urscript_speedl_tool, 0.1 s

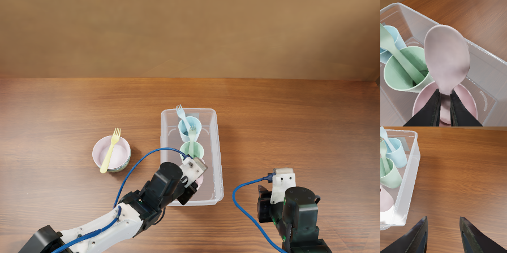R 220 744 219, -6 64 76, 100 0 8, 38. L 27 821 284, 54 60 59, 70 7 -71, 11. Camera 933, 2 88 48, 100 -2 0

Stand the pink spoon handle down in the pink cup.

speedl(in_tool([0.000, 0.000, 0.000, 0.00, 0.00, 0.00]), a=5) # right
rq_move(154) # right
speedl(in_tool([-0.003, 0.002, -0.002, 0.00, 0.00, 0.00]), a=5) # left
rq_move(255) # left
